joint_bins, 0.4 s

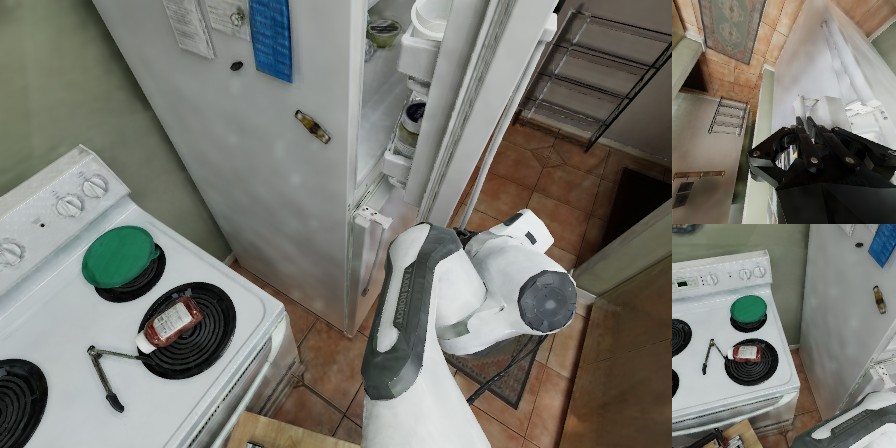R joints -7 -24 -8 -142 36 156 -52, 553 -120 276, 69 11 -71, -15 99 0, 15. Camera 130 35 878, 53 14 -84, 26 -97 0

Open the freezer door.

130 140 103 146 138 106 93 1
